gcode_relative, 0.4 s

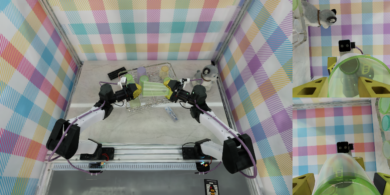R 297 -96 279, 50 86 -3, -5 -1 -100, 63. L 299 44 264, 36 -93 -2, -2 -3 100, 31. Camera -161 -1 960, 50 1 -86, 0 -100 -1

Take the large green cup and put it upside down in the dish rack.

T1 G91 G1 X4.9 Y-27.4 Z-4.7 A-20.7 B2.9 C-1.1 S22.8
T2 G91 G1 X-0.8 Y80.7 Z-1.1 A16.9 B-10.6 C9.6 S93.0
